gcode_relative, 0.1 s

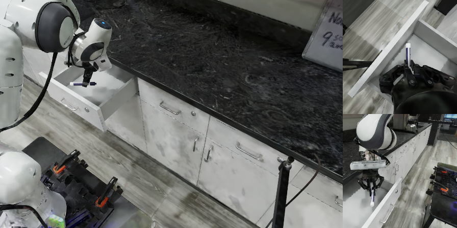R 505 331 -56, -24 35 -91, 82 58 1, 16. Camera 0 -492 790, 53 35 -77, 56 -83 0

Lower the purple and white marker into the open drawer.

G91 G1 X0.1 Y0.1 Z-11.1 A0.0 B0.0 C0.0 S0.4
